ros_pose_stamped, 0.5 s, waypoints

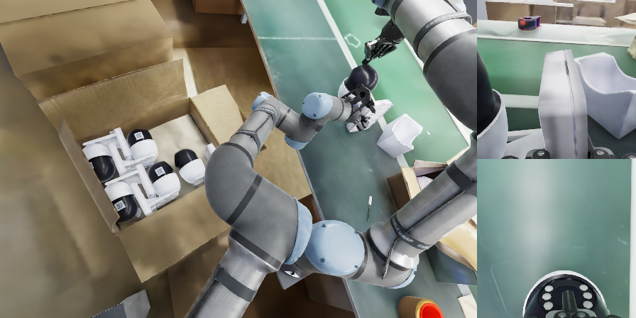R 469 -780 166, 0 1 -100, -18 -98 -1, 0. L 300 -727 86, -15 -92 -37, -99 14 7, 26. Camera 123 54 727, 25 -36 -90, -41 -88 24
right_pose: {position: {x: 0.4686, y: -0.7796, z: 0.1658}, orientation: {x: -0.996, y: 0.092, z: 0.000, w: 0.003}}
right_gripper: {position: 0.0000}
left_pose: {position: {x: 0.3005, y: -0.7267, z: 0.0856}, orientation: {x: 0.557, y: -0.610, z: 0.347, w: 0.444}}
left_gripper: {position: 0.0258}

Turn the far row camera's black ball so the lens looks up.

right_pose: {position: {x: 0.4388, y: -0.7744, z: 0.1842}, orientation: {x: -0.996, y: 0.092, z: 0.001, w: 0.003}}
left_pose: {position: {x: 0.3011, y: -0.7261, z: 0.0789}, orientation: {x: 0.562, y: -0.610, z: 0.343, w: 0.441}}
left_gripper: {position: 0.0002}
